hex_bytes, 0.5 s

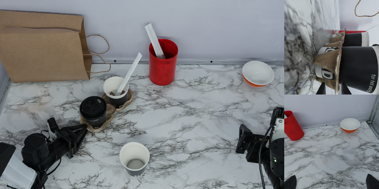R 296 649 325, 4 41 91, 99 12 -10, 94. L -216 821 424, 63 23 75, 14 -97 18, 23. Camera 864, -2 82 57, 100 2 0

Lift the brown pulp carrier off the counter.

8008008008008008000008068167FF7EC814808FA6
